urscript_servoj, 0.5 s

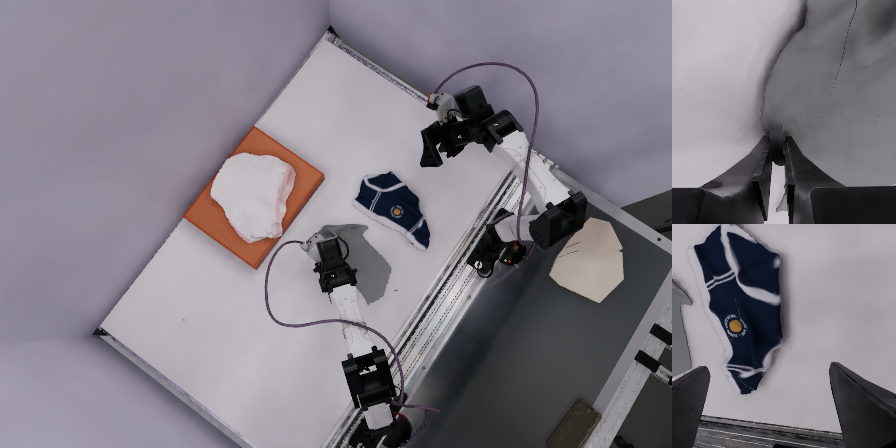R joints -26 79 71 -57 -28 -1, 290 -356 177, 53 26 -81, -20 -89 -42, 83. L joints -39 117 84 -43 0 -28, 308 37 20, 18 -16 -97, -20 -97 12, 9. Camera 263 128 1394, 10 -15 -98, -82 -57 0
servoj([-0.4513, 1.3873, 1.2422, -1.0009, -0.4807, -0.0097]) # right
rq_move(2) # right
servoj([-0.6732, 2.0453, 1.4725, -0.7581, 0.0079, -0.4846]) # left
rq_move(228) # left

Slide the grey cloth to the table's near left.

servoj([-0.4513, 1.3873, 1.2390, -0.9997, -0.4807, -0.0097]) # right
rq_move(0) # right
servoj([-0.4981, 1.7520, 1.1784, -0.7337, 0.1965, -0.3891]) # left
rq_move(255) # left
